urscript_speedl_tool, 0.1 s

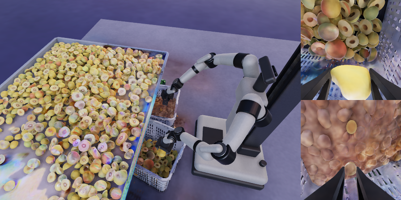R 129 1161 1059, -18 97 14, -95 -21 23, 17. L 85 1124 575, -14 99 -5, 88 11 -46, 56. Camera 1399, 0 74 68, 100 -1 0

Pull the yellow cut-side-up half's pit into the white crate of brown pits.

speedl(in_tool([0.001, 0.007, 0.061, 0.00, 0.00, 0.00]), a=5) # right
rq_move(219) # right
speedl(in_tool([-0.006, -0.010, 0.132, 0.03, 0.00, 0.01]), a=5) # left
rq_move(103) # left
